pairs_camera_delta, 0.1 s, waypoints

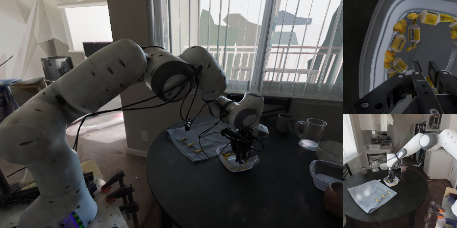R 332 230 900, -2 91 42, -47 -38 80, 19. Camera 601, -1 -91 -41

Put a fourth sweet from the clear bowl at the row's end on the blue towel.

position x=+3 y=+1 z=+1 rotation rx=-1.1 ry=+0.0 rz=-1.7 grip=+1
